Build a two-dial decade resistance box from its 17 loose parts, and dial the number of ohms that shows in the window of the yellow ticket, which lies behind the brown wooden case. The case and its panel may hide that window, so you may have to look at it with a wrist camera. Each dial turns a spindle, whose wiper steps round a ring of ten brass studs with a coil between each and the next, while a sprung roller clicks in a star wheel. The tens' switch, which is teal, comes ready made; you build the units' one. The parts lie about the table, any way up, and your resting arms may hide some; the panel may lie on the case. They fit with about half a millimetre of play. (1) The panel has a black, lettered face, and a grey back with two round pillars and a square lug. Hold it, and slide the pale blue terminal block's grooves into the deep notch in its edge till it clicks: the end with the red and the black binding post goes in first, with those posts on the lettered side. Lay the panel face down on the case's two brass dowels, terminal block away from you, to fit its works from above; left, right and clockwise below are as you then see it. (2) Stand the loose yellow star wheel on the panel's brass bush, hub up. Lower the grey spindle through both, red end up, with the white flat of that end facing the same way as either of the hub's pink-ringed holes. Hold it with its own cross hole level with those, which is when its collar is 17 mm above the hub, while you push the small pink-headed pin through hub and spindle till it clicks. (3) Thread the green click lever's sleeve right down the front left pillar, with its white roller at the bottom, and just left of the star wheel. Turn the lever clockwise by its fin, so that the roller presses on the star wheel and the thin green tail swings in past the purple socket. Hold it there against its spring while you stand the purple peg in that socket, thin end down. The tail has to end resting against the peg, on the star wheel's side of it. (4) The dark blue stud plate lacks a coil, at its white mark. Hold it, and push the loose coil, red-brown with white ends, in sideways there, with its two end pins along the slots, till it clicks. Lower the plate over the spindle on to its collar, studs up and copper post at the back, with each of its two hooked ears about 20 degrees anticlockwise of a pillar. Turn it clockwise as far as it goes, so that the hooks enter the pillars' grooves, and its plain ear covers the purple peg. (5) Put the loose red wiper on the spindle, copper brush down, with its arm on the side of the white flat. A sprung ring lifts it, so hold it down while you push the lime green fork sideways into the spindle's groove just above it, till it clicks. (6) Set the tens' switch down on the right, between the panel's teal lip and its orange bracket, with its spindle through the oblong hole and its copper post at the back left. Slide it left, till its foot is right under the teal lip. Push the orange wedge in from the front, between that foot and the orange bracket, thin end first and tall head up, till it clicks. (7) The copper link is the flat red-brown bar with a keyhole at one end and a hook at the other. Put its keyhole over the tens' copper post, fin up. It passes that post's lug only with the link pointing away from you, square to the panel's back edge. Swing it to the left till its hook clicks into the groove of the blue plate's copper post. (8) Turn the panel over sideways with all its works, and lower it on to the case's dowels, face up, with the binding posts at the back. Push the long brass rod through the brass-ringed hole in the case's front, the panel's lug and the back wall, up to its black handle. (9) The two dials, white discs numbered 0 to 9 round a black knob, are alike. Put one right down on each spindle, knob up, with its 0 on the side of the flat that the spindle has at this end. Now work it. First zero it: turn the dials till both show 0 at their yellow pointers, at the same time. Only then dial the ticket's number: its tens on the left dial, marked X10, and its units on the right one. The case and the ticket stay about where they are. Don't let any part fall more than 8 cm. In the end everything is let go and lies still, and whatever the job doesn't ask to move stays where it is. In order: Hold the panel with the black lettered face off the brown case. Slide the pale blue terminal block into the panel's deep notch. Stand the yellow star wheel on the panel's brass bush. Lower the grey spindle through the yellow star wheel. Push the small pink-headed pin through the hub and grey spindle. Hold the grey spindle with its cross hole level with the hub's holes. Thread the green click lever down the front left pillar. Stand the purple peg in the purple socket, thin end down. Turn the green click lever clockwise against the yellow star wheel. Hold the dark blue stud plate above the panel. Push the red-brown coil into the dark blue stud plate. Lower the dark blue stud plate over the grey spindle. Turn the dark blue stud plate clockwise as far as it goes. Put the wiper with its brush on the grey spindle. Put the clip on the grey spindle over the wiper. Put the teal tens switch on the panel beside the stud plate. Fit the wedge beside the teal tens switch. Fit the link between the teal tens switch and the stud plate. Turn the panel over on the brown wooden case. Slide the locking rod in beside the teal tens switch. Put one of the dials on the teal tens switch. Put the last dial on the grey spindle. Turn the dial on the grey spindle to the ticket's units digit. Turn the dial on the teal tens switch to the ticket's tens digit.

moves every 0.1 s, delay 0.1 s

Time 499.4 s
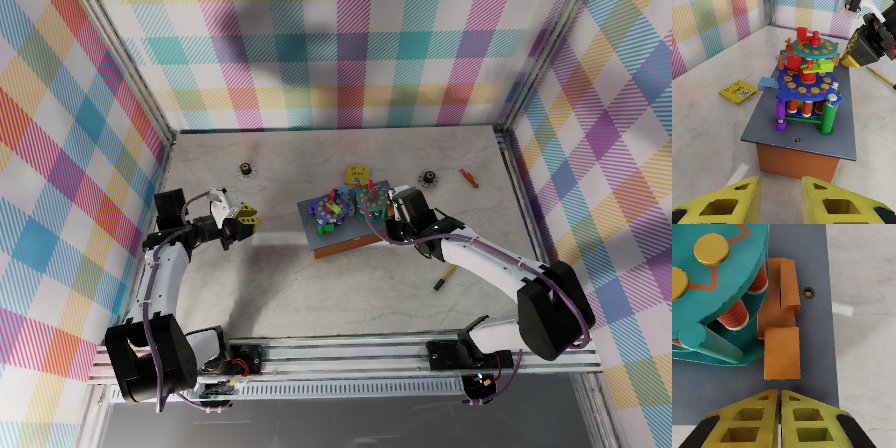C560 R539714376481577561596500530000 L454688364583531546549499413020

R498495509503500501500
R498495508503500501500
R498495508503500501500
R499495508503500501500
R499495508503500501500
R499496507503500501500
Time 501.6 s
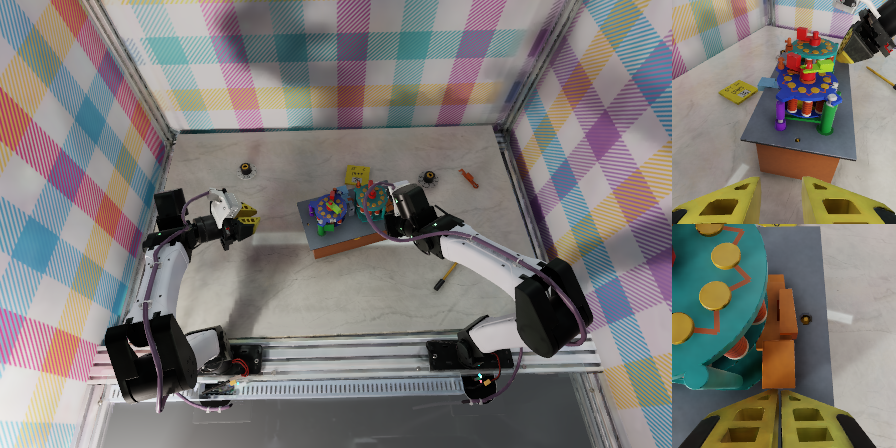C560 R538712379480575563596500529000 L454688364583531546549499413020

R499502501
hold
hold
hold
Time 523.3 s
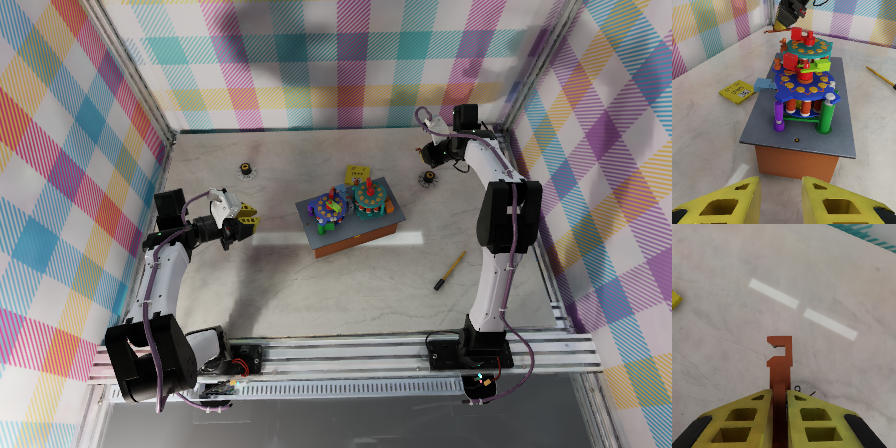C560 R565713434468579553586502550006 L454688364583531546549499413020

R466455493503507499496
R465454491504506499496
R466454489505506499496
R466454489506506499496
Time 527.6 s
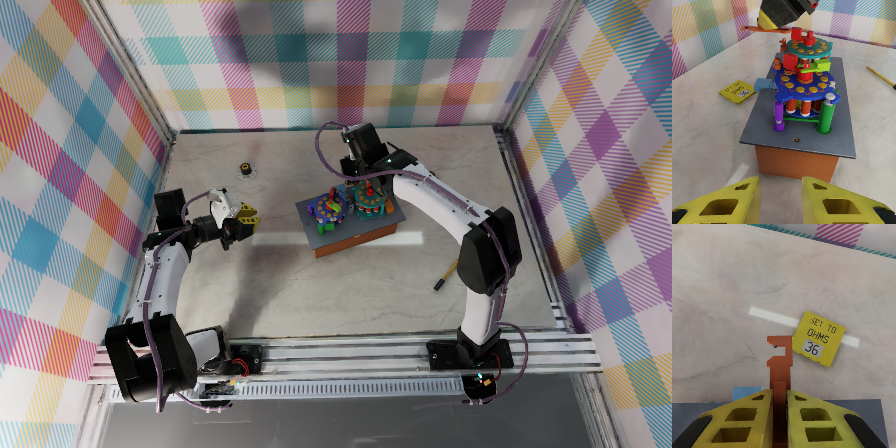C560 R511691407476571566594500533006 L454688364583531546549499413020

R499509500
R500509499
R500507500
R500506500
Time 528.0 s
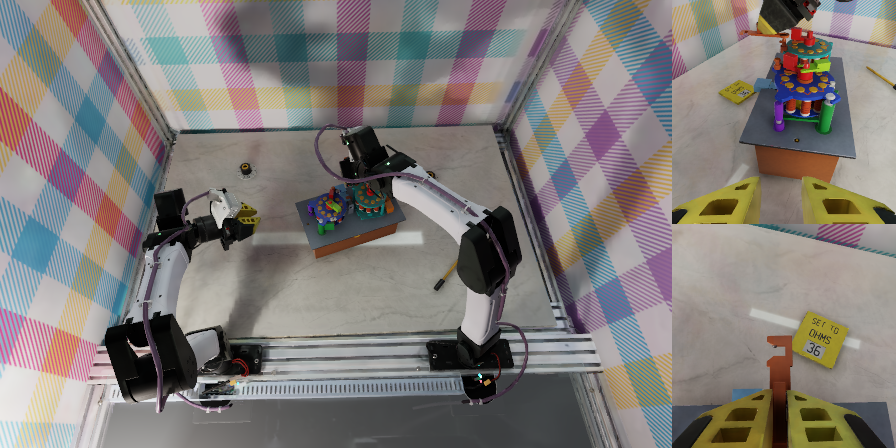C560 R511694407476571567594500534006 L454688364583531546549499413020

R500505500
R500505499
R501505499
R501504499
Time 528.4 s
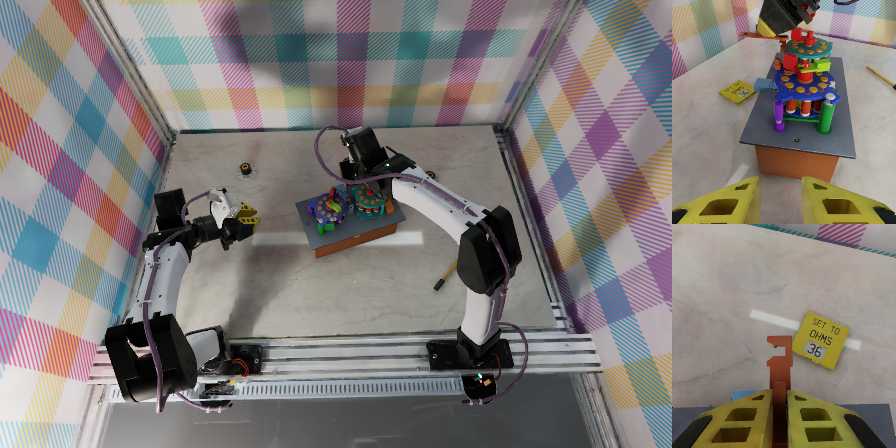C560 R510694407476570567594500534006 L454688364583531546549499413020

R501504499
R501504498
R501503499
hold
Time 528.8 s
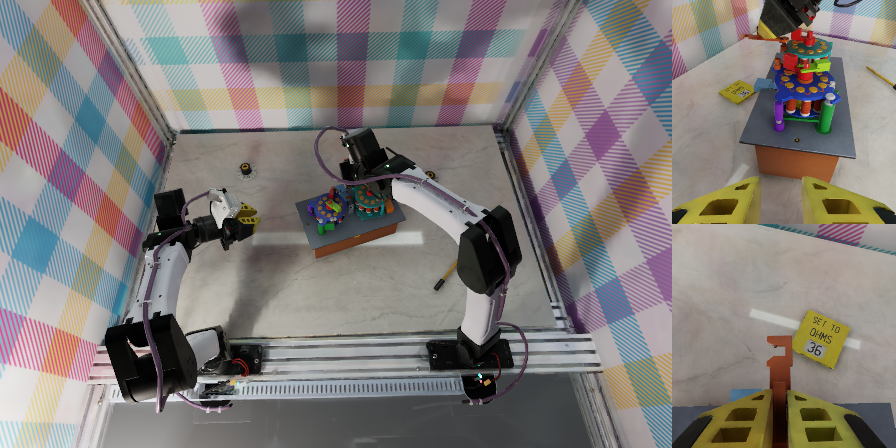C560 R511695407476570567594500534006 L454688364583531546549499413020

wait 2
R500502500
R501504500
R501505500
R500506500
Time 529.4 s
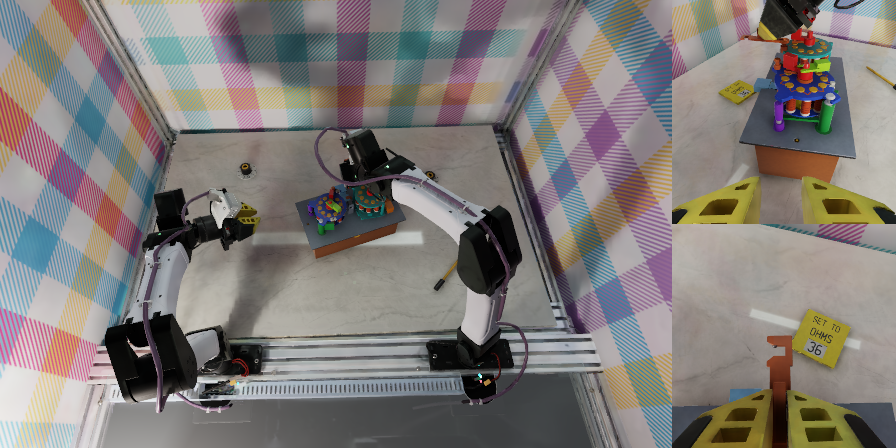C560 R511696407476570567594500534006 L454688364583531546549499413020

R500505500
R500505500
R500504500
R500503500
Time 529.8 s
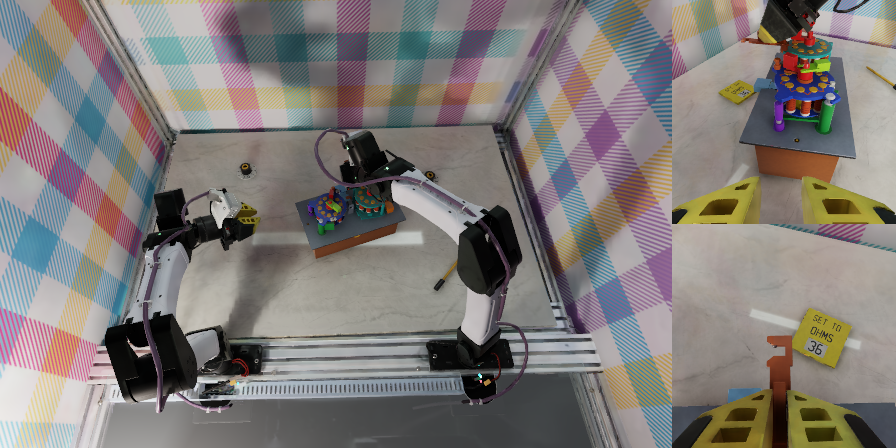C560 R511697407476570567594500534006 L454688364583531546549499413020

R500502500
R500502500
R500502500
hold
R500502500
R500502499
R500502499
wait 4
R500501500500497499496
R500501500500494499496
R498501499500488500496
R496501498500483500496
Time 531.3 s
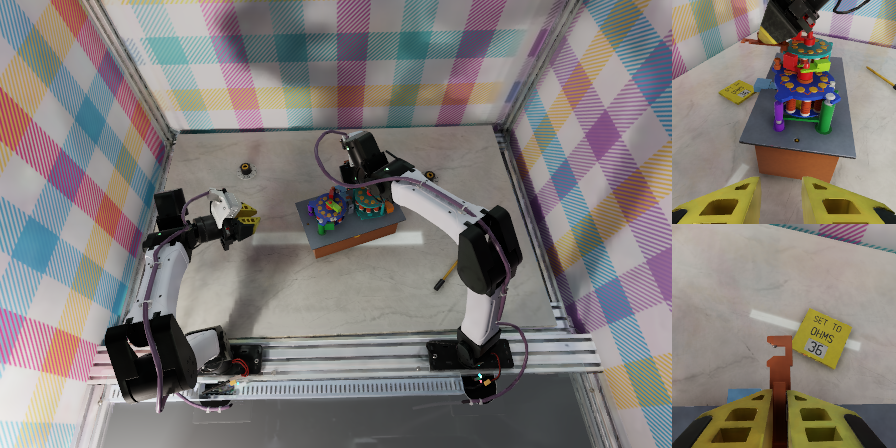C560 R510697407475570567594500535006 L454688364583531546549499413020

R493501496499478500496
R492501495499475500496
R492501494499472500496
R491501493500470500496
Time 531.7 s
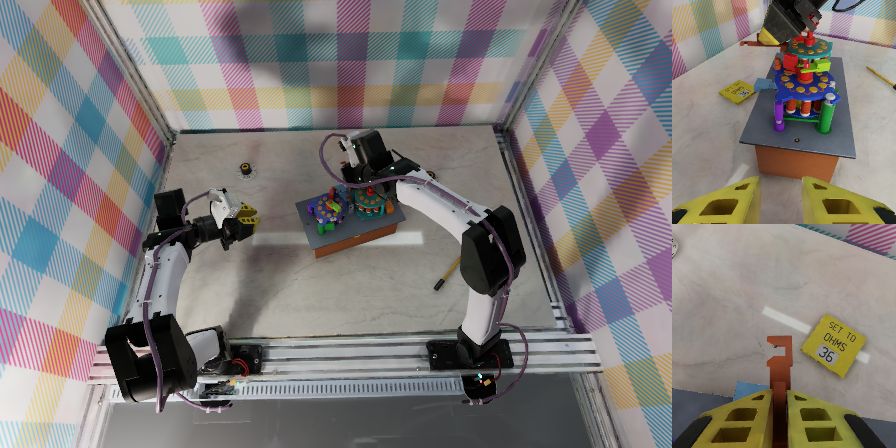C560 R509697406464570562586500551006 L454688364583531546549499413020

R491501492500468499496
R492501491500468499496
R492501490500468499496
R493502490499468499496
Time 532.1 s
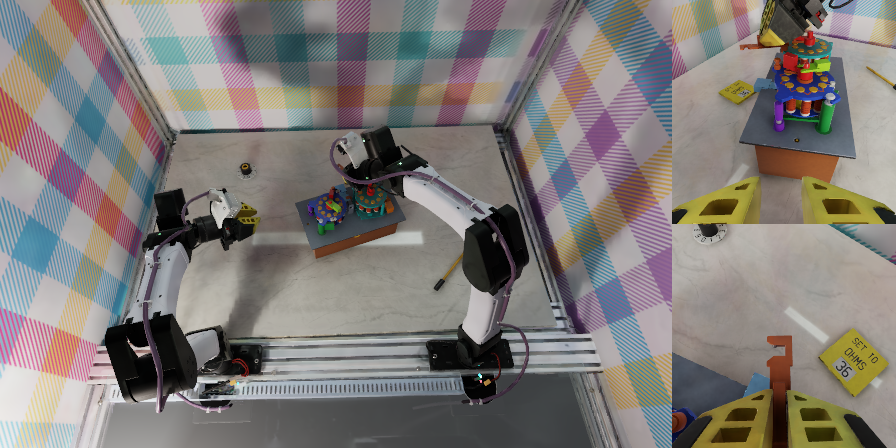C560 R507697404449569551570499572006 L454688364583531546549499413020

R493502490498468499496
R493504490498467499496
R494504490499468499496
R495503490499469500496
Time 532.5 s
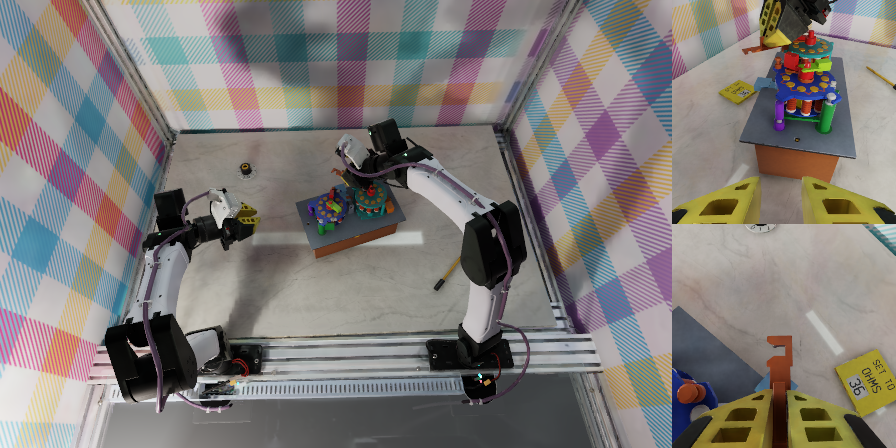C560 R505696402438570536548498588006 L454688364583531546549499413020

R496502489500470500496
R497502489500471501496
R497501489500472501496
R498501489499473501496
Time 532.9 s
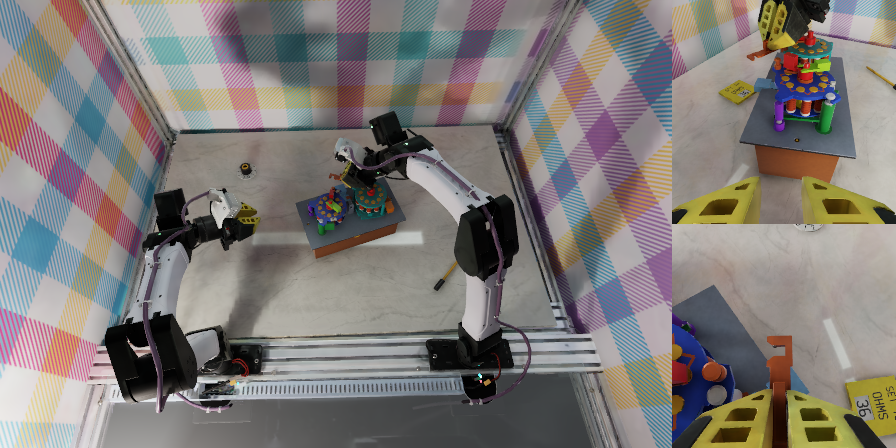C560 R504697400432571520524495597006 L454688364583531546549499413020

R499501490499476502496
R499501490499478503496
R500501492499482503496
R500501493498484503496
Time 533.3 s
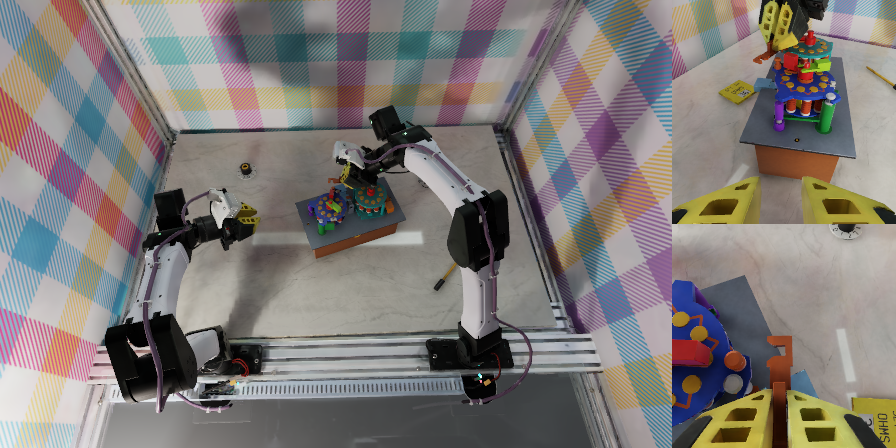C560 R503697397431572508505494600006 L454688364583531546549499413020

R500501495498489503496
R500502496498492503496
R500501497497494503496
R500502497497495503496
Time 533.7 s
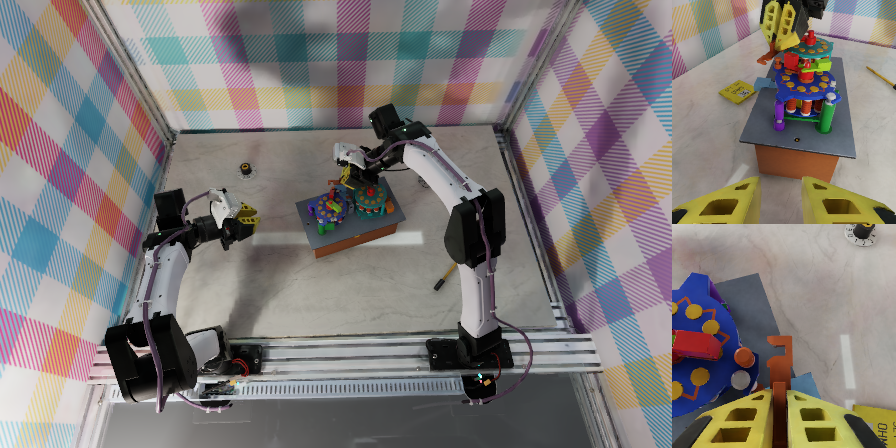C560 R503697397430572503498493600006 L454688364583531546549499413020

R500502498497495503496
R500502498497496503496
R500502498497498502496
R500501498
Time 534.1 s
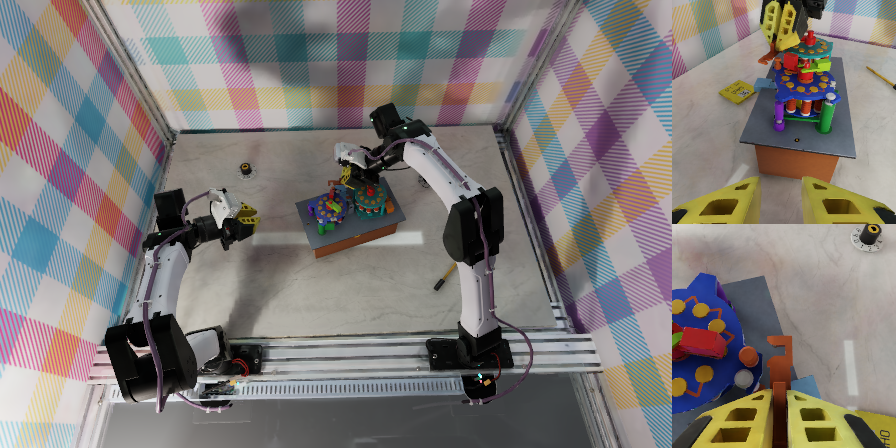C560 R504697396429570500494494600006 L454688364583531546549499413020

R500501498
R500502499
hold
R500502498500496500496
R501502497500492499496
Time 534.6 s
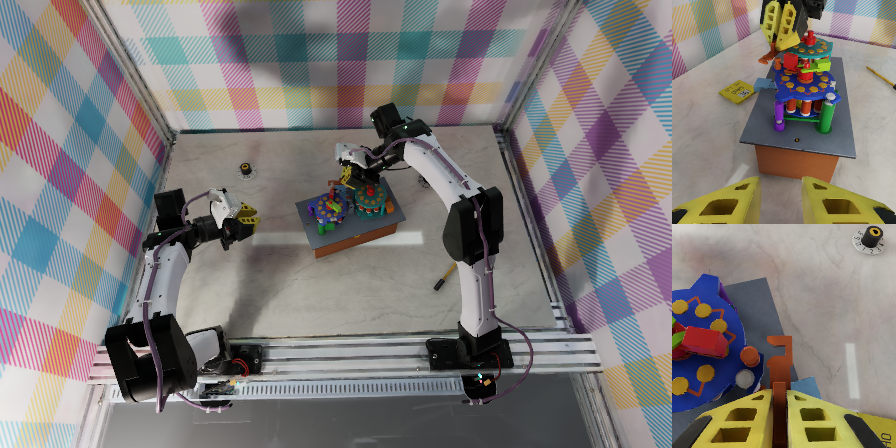C560 R504697396428569499493494600006 L454688364583531546549499413020

R501501495501488499496
R502502493501487499496
R502501493502487500496
R502501493502487500496
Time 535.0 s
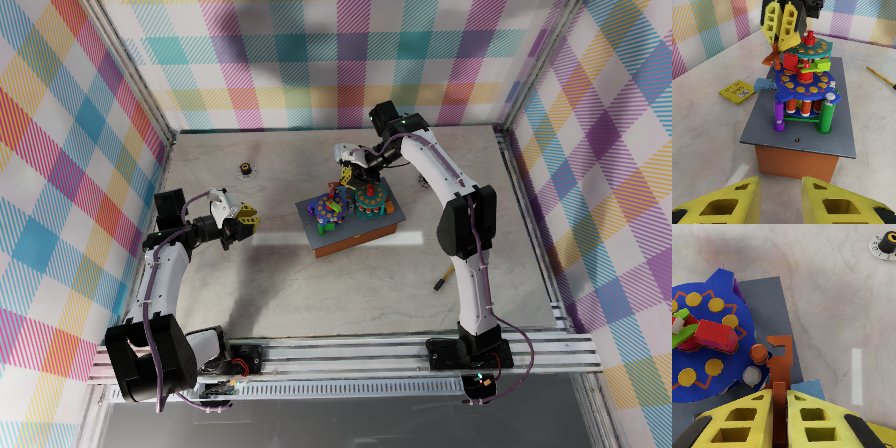C560 R504697395429570491483495598006 L454688364583531546549499413020

R502501493502487500496
R502501493503488500496
R503502493502489501496
R502501493502490501496
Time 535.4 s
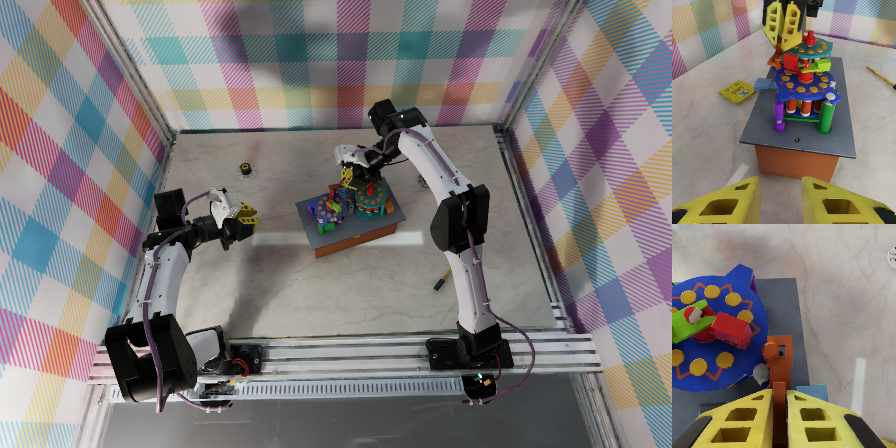C560 R504696394430570485472494596006 L454688364583531546549499413020

R502502496502493501496
R501502497501495500496
R501503498501497500496
R501503498
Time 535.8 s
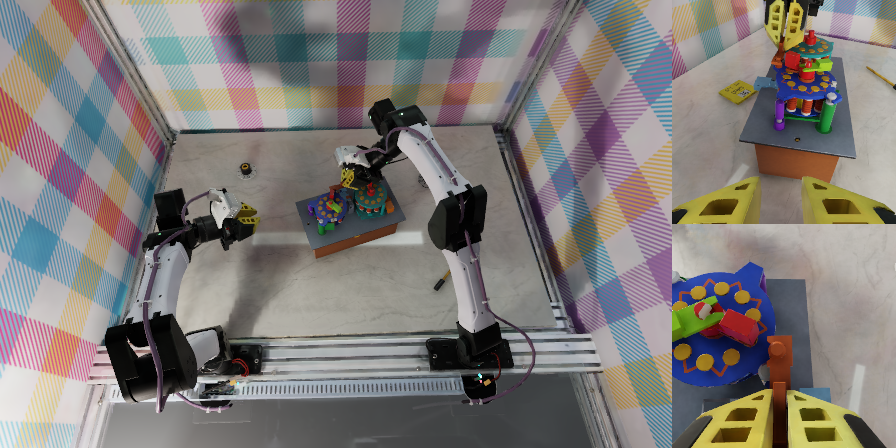C560 R504696393431570482467492594005 L454688364583531546549499413020

R501503499
R501503499
R500503499
R500503499
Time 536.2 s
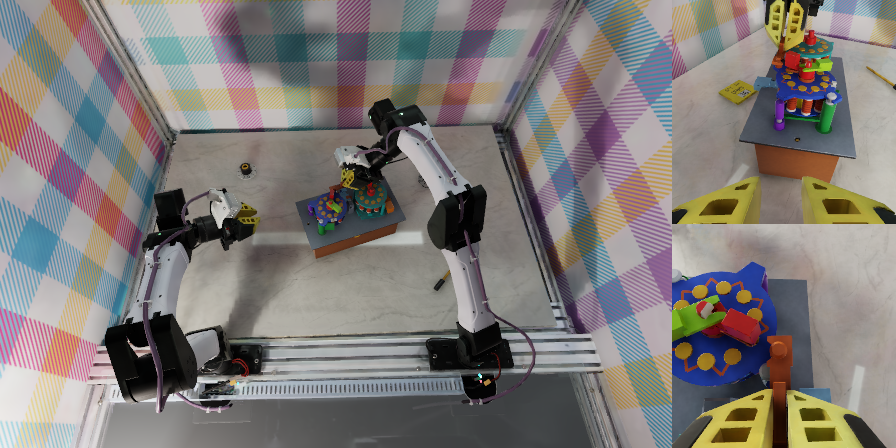C560 R504696393431569481466491594005 L454688364583531546549499413020

R500503499
R500503499
R501503500
R501503499
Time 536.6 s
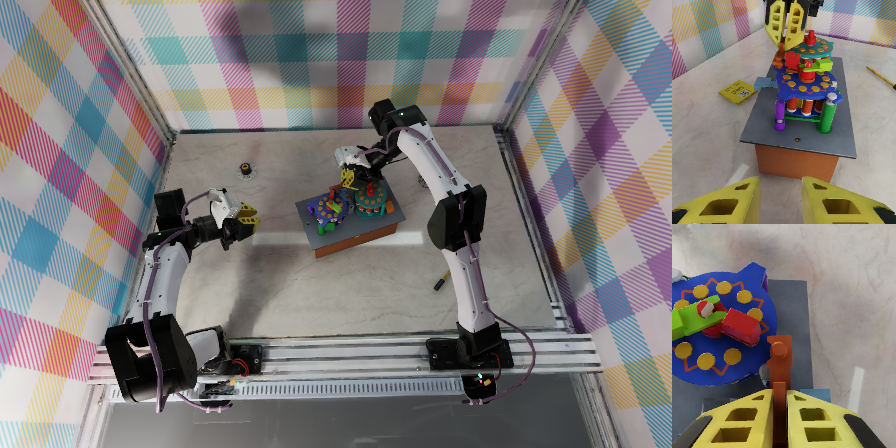C560 R504696393430569481466491594005 L454688364583531546549499413020

R501503499
R501503499
R501502499
R501502499
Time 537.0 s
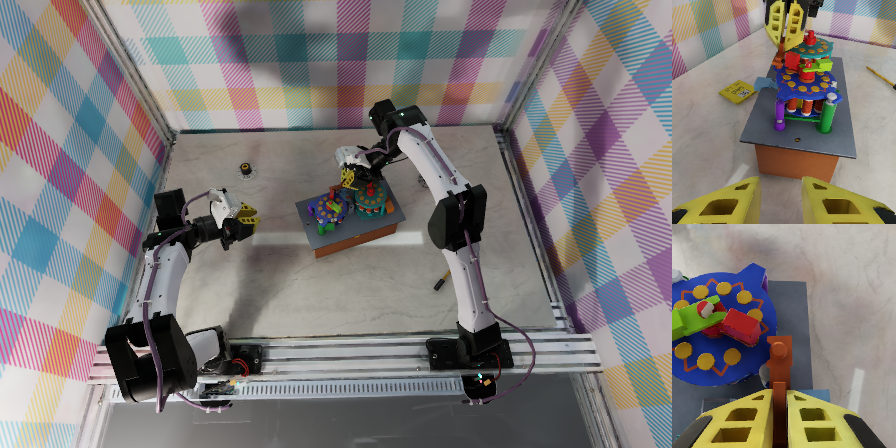C560 R504696393430568481466491594005 L454688364583531546549499413020

R500502497501498499496
R499502495503497500496
R499502495503496500496
R500503495502496499496
R500504497501496498496
R500504497501497498496
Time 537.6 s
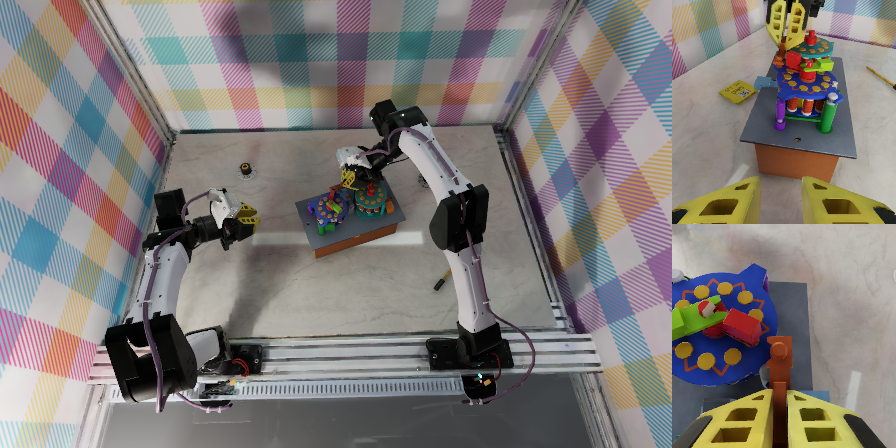C560 R504696393429568481465489593005 L454688364583531546549499413020

R500504497501497498496
R501505498
R501504499
R501504499
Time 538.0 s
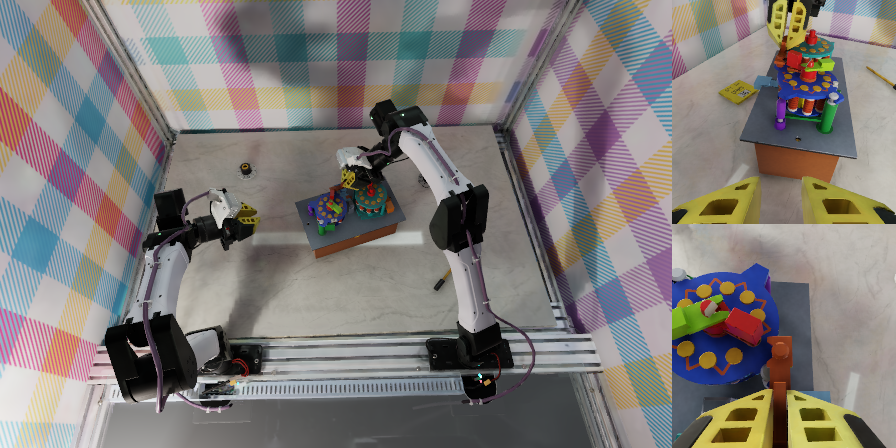C560 R504696392429568481464488592005 L454688364583531546549499413020

R501505499
R501505500
R501505500
R501505500
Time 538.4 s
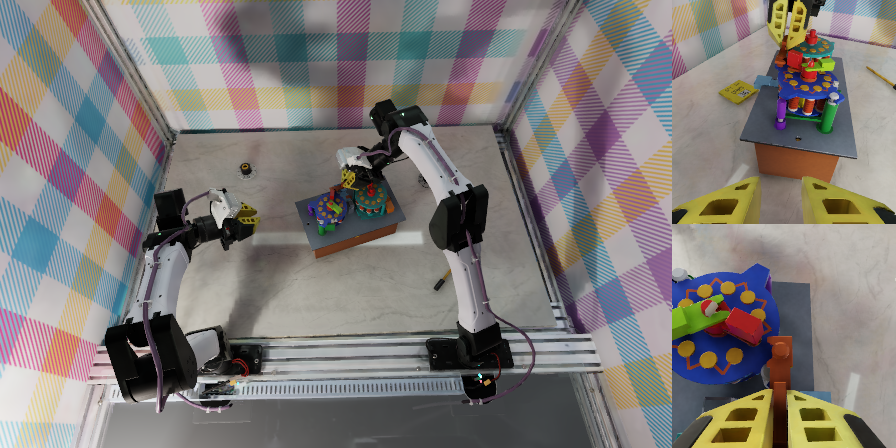C560 R504695392429568480463488592005 L454688364583531546549499413020

R501505500
R501504500
R501504500
R500504501499500499496
R500504502499501499496
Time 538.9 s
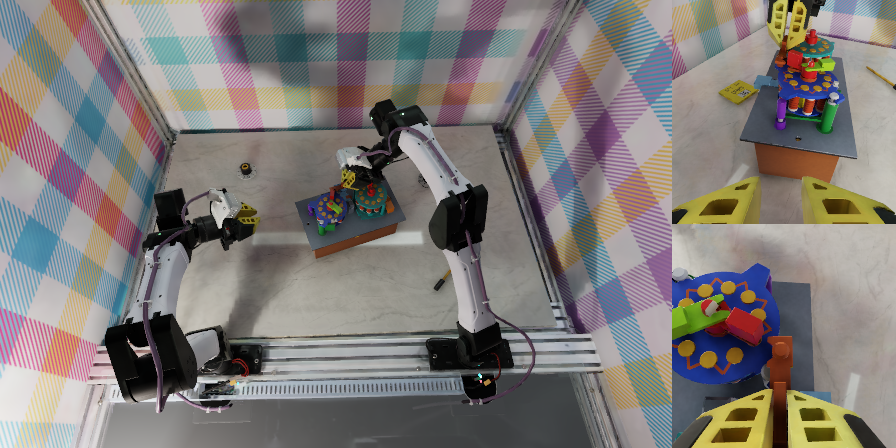C560 R504695392429568480463488592005 L454688364583531546549499413020

R500505503498502499496
R499506503498502498496
R499505504498502498496
R500505503498502499496
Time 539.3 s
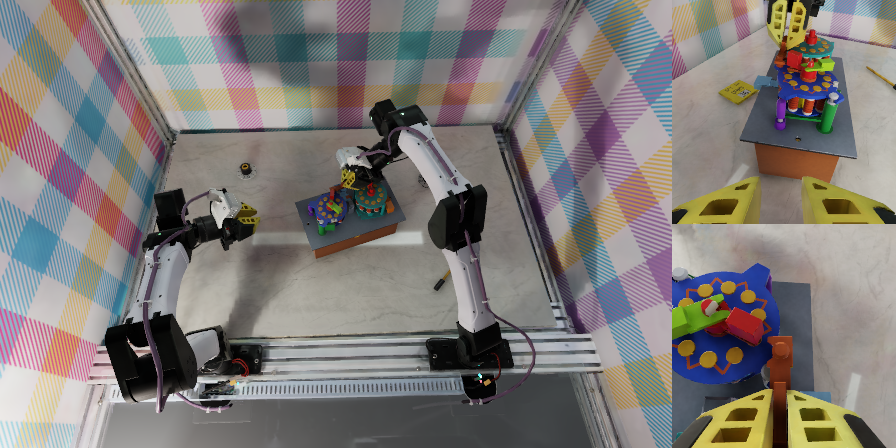C560 R504696392430568480463489592005 L454688364583531546549499413020

R500504503
R500504502
R500504502
R500504502
R500504502
R500504502
R500504502
R500504502
R500504502
R500504502
R500504502
R500504502499502499514
R500504502499502499514
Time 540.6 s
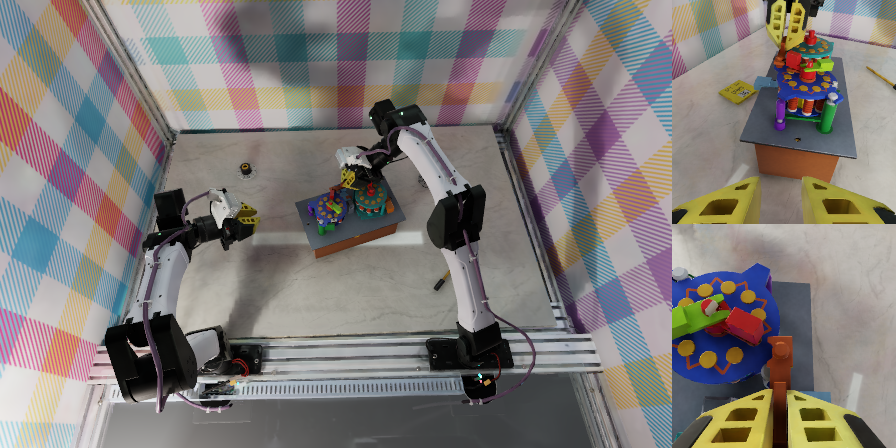C560 R504696393430568479462489592006 L454688364583531546549499413020

R500503501498502499511
R498498501497504500500
R498499501497504500500
R499498502497504500500
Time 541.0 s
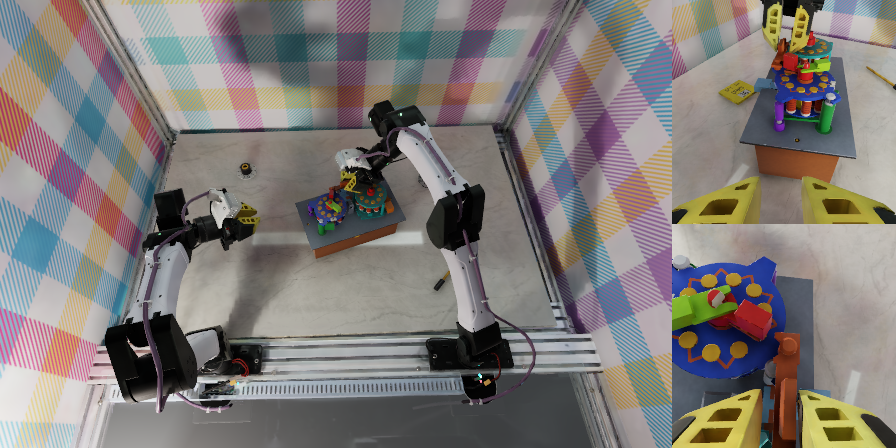C560 R505698393431570479461489591018 L454688364583531546549499413020

R500494501500502502500
R501490500503500503500
R500486500506499504500
R501482500509500504500
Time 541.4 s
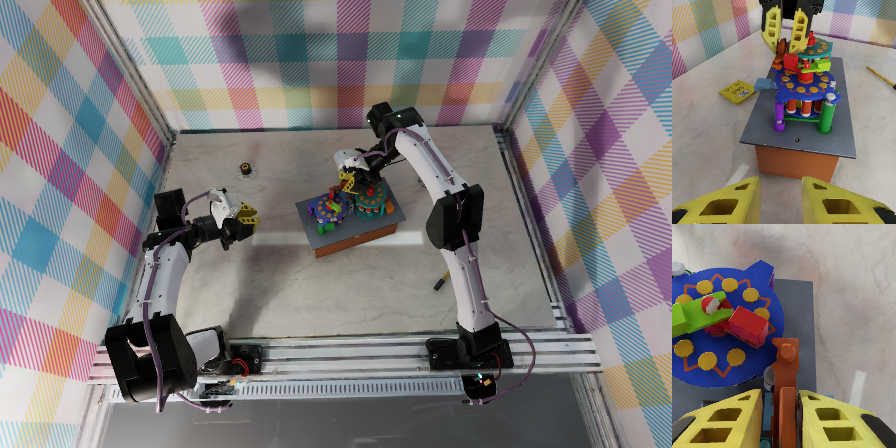C560 R504698392431569479463491592018 L454688364583531546549499413020

R501479501512501505500
R501476502513502505500
R501471501516506507500
R502466501519509508500
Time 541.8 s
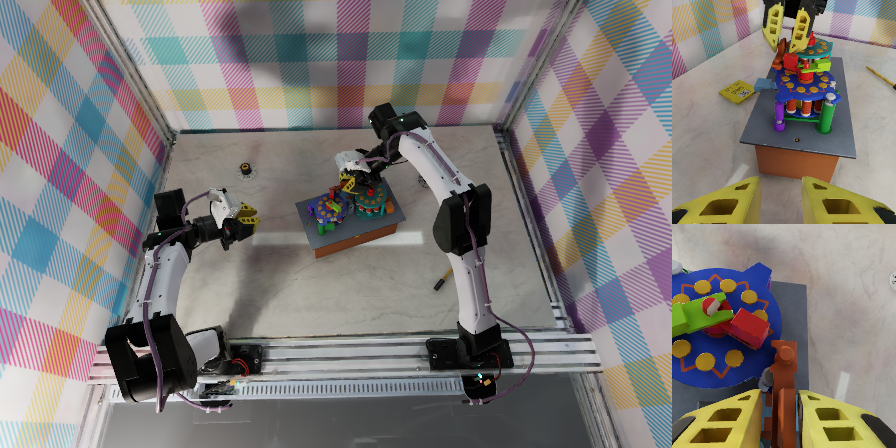C560 R504697392428568485464482592018 L454688364583531546549499413020

R501463497524510507500
R498459495528509505500
R496456489529507502500
R494452484530504501500
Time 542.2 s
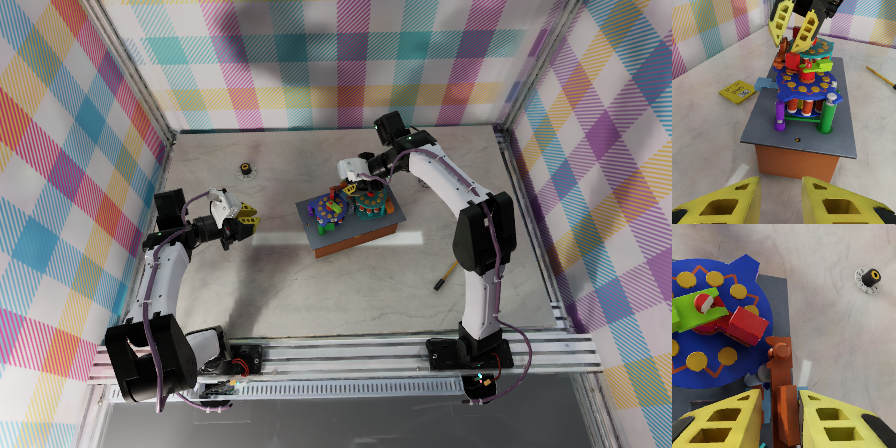C560 R504697392427568506472463588018 L454688364583531546549499413020

R493447480530502501505
R492446478531501501505
R492448482533502502505
R494450486535502503500
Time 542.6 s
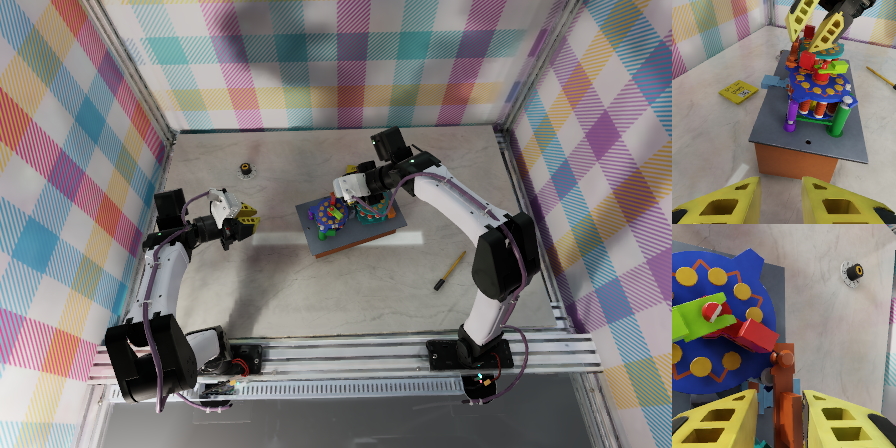C560 R504694384433571523471446579023 L454688364583531546549499413020

R497456488537503504500
R499457493539504506500
R503463493541506508500
R505465493542507510500
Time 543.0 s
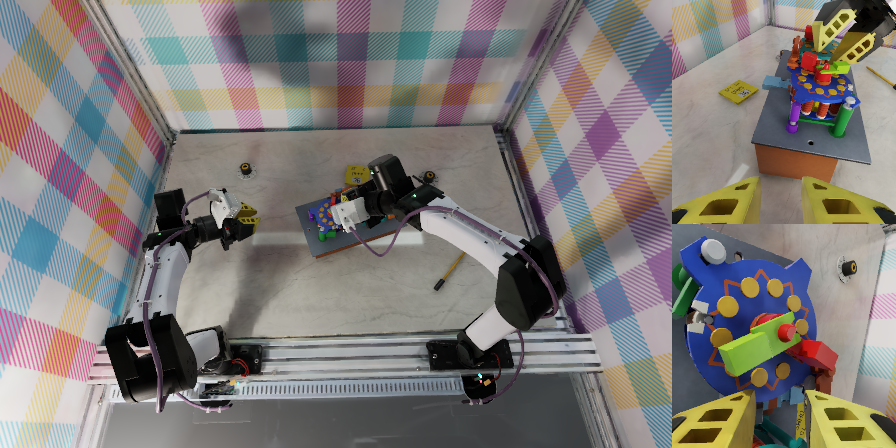C560 R505697375438568539467433566025 L454688364583531546549499413020

R507468493540507512500
R509474493536507512500
R509471496535507514500
R502455503531505516500
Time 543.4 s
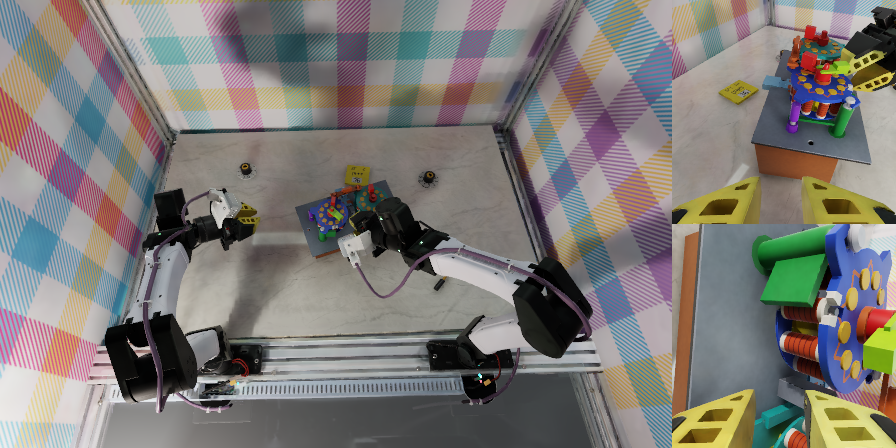C560 R511709367442560556467420551025 L454688364583531546549499413020

R502453503530505518500
R505460501529505518500
R509471494527505517500
R509477495525504515500
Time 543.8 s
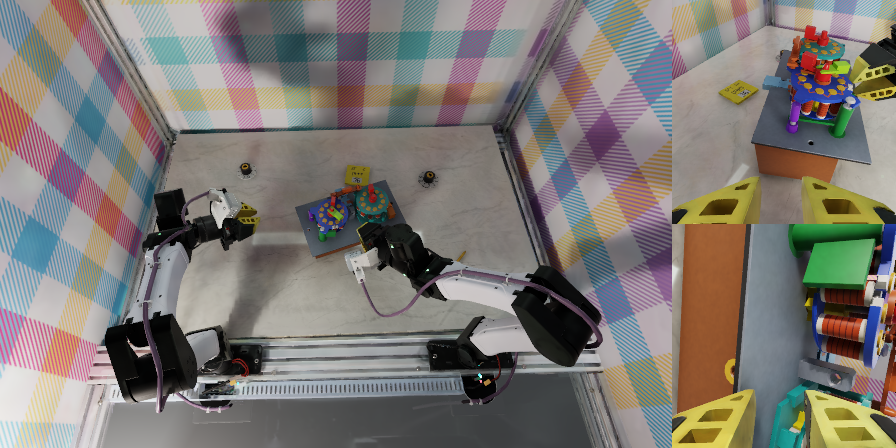C560 R515712364442544568474410536025 L454688364583531546549499413020

R508484498521504513500
R504482502519504513500
R494467510520502516500
R488456514520501518500
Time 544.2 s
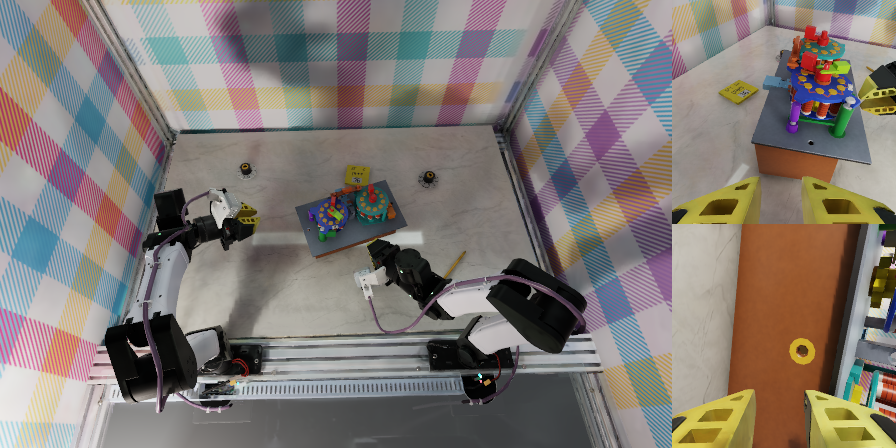C560 R522723360446541573474409531025 L454688364583531546549499413020

R486454516519500518500
R487457514517500517500
R489459513515500515500
R490461511515500514500
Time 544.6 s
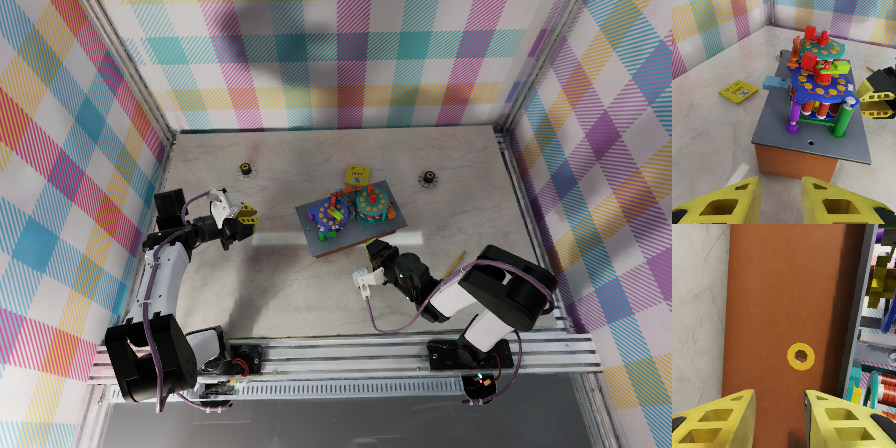C560 R520724361444534576478406526025 L454688364583531546549499413020

R491463511514500514500
R491467510513499513500
R491465509513499512500
R491461509513499512500
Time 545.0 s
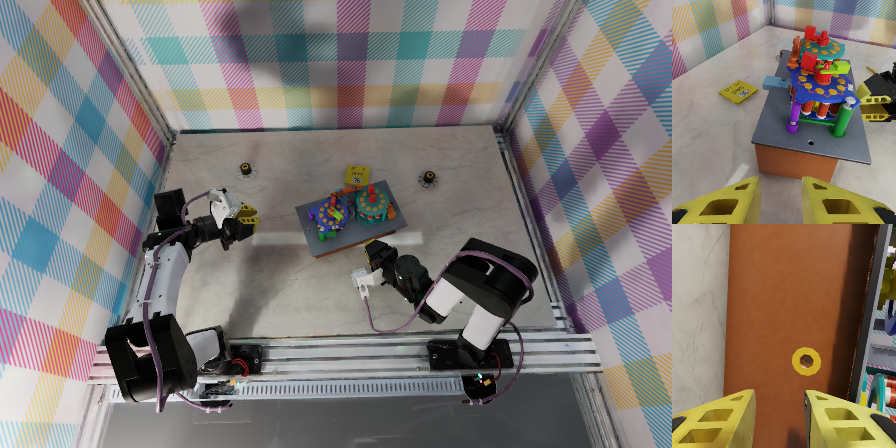C560 R519726362444531577480405524025 L454688364583531546549499413020

R492460508512499512500
R492462508511499511500
R493464507510499510500
R493465507510499510500
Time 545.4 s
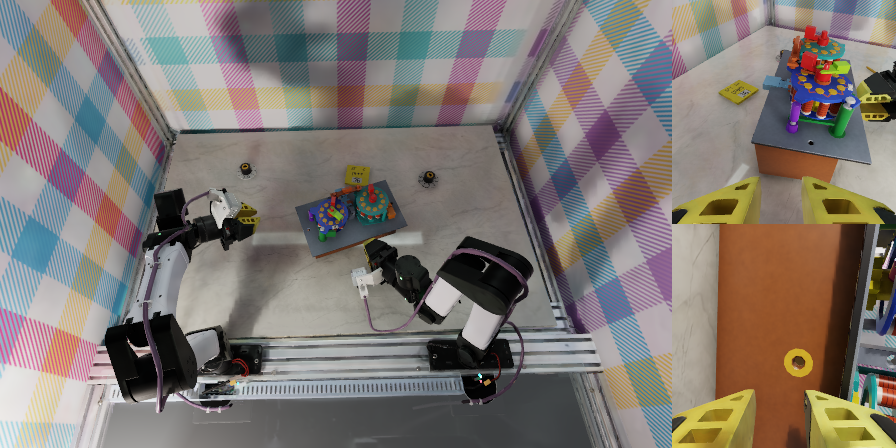C560 R519724362443528577482404521025 L454688364583531546549499413020

R493467507510499510500
R493467507509499510500
R493471505508499508500
R494478504506499506500
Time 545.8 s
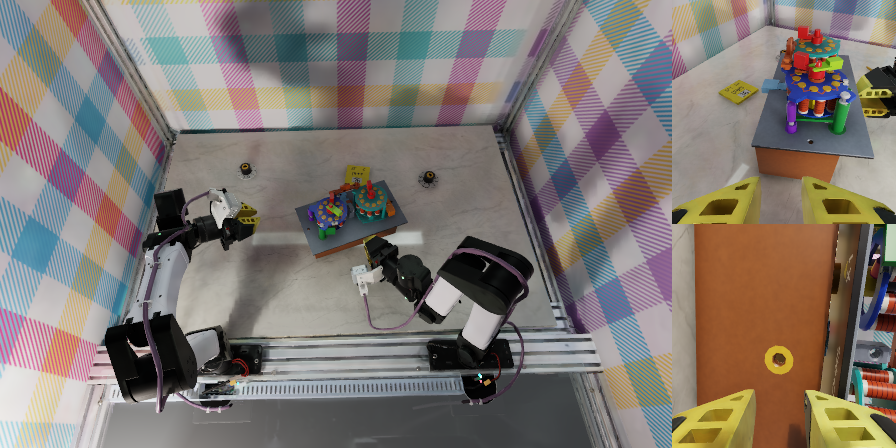C560 R519721363443523579485403518025 L454688364583531546549499413020

R494483503505499505500
R495489502503499504500
R496495501
R499504499
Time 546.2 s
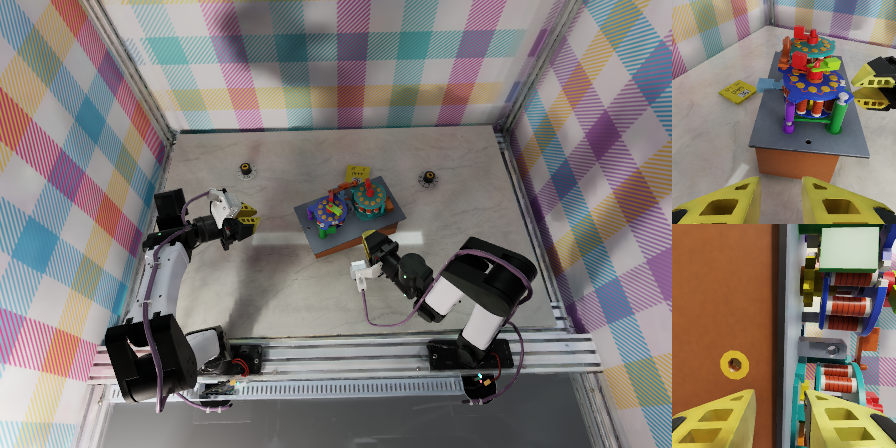C560 R517714365441514580492401511025 L454688364583531546549499413020

R500509497497499497500
R500510498497499497500
R501509498497499497500
R501510498497500497500
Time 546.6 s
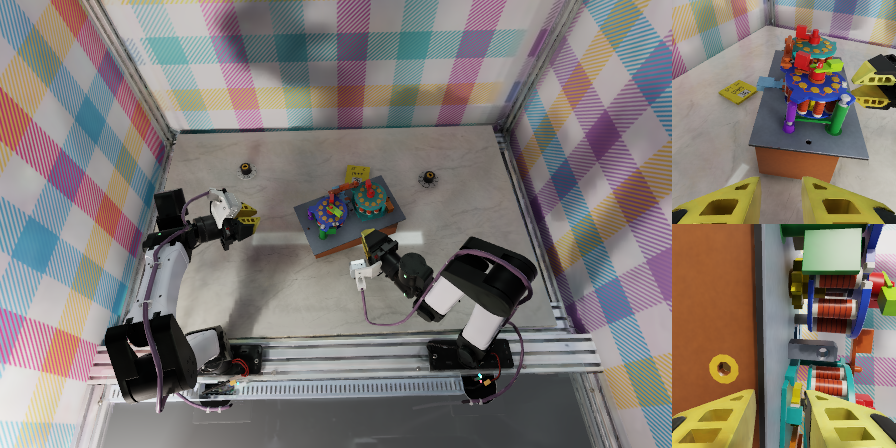C560 R517714365441513580493401510025 L454688364583531546549499413020

R501509498497500497500
R502508499497500497500
R502507499498500498500
R501505499
